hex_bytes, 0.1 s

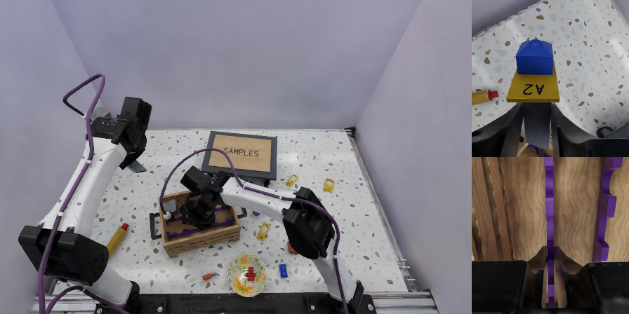R -107 804 342, -47 87 -16, -26 4 97, 8. L -318 594 467, -58 68 44, 54 -7 84, 28. Camera 871, 2 78 62, 100 -2 0

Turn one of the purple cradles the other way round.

8018017FB800800800FFF800800800800800800FFF
